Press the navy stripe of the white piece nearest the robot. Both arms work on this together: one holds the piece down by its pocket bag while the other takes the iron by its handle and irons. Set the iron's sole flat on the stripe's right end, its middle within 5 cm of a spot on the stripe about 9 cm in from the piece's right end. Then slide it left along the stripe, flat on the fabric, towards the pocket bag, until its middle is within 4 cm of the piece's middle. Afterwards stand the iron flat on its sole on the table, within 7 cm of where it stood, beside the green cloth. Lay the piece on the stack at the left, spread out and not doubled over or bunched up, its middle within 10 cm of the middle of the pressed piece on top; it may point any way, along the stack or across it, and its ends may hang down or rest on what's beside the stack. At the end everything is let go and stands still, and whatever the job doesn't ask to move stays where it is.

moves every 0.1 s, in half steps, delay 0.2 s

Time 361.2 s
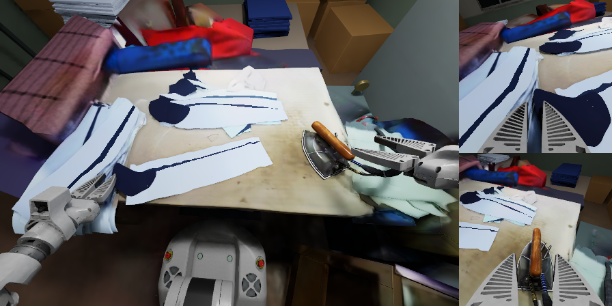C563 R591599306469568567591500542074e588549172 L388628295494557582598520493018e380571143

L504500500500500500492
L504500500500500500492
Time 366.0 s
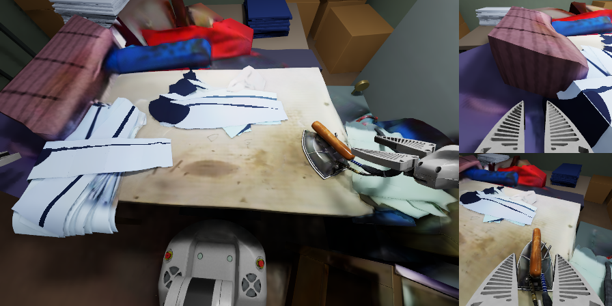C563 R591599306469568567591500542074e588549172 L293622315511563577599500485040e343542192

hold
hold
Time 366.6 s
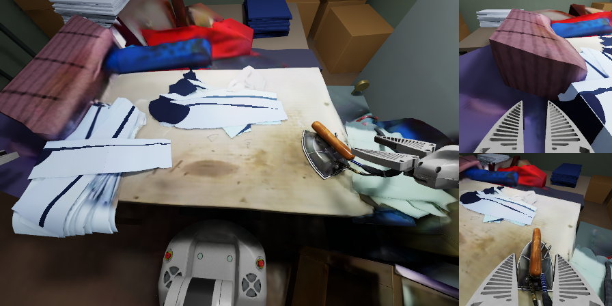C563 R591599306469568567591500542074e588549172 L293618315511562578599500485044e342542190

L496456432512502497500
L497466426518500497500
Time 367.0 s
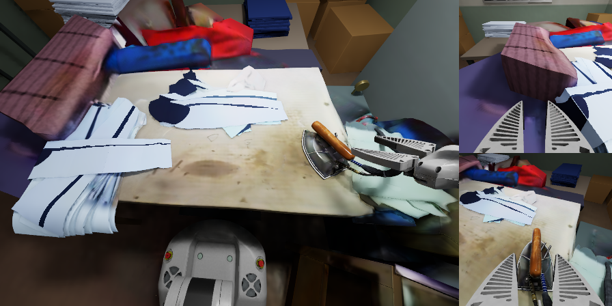C563 R591599306469568567591500542074e588549172 L291607307512557581599501485044e342541180

L501498476e501494480
L501502488e497490490
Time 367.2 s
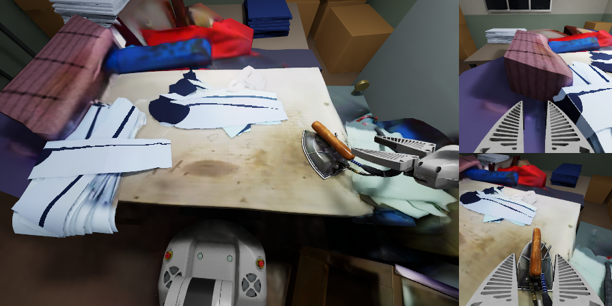C563 R591599306469568567591500542074e588549172 L291604300513551585599500485044e343544172

L500506492
L500504496
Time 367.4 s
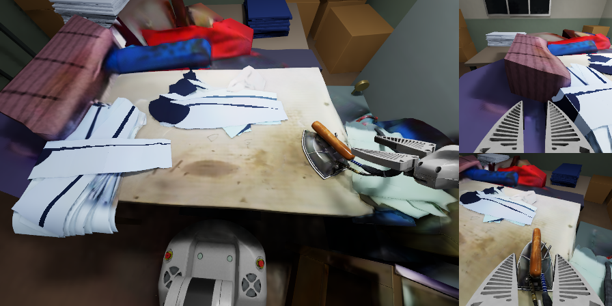C563 R591599306469568567591500542074e588549172 L291603299513549586599500484044e344543170

hold
hold
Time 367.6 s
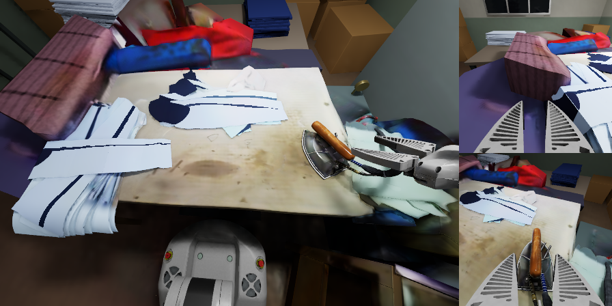C563 R591599306469568567591500542074e588549172 L291604298513550586599500484044e343543170

hold
hold
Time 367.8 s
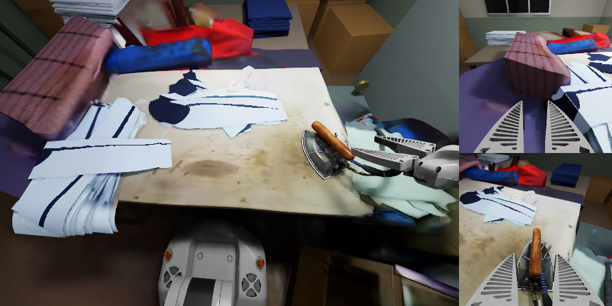C563 R591599306469568567591500542074e588549172 L291604298513550586599500484044e343543170

hold
hold
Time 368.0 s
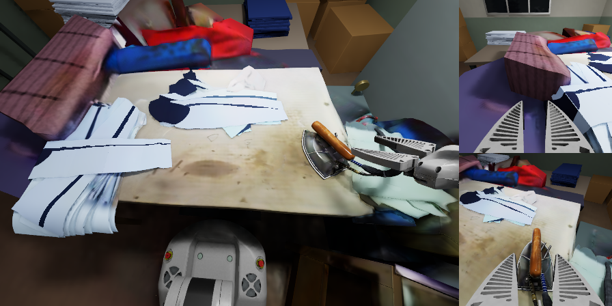C563 R591599306469568567591500542074e588549172 L291604298513550586599500484044e343543170

hold
hold
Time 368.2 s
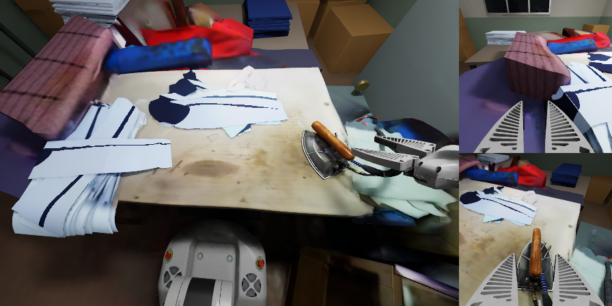C563 R591599306469568567591500542074e588549172 L291604298513550586599500484044e343543170

hold
hold
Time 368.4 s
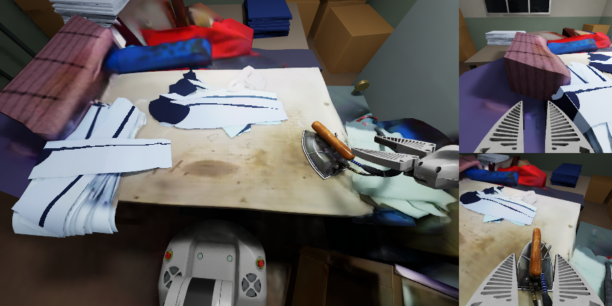C563 R591599306469568567591500542074e588549172 L291604298513550586599500484044e343543170

hold
hold
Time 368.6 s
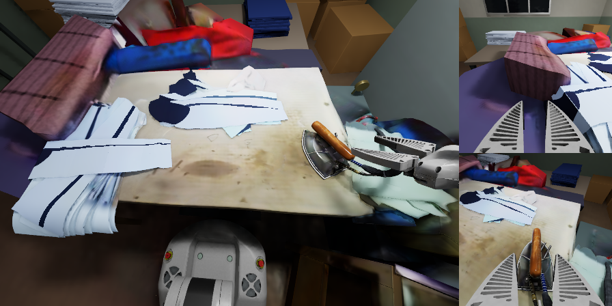C563 R591599306469568567591500542074e588549172 L291604298513550586599500484044e343543170

done
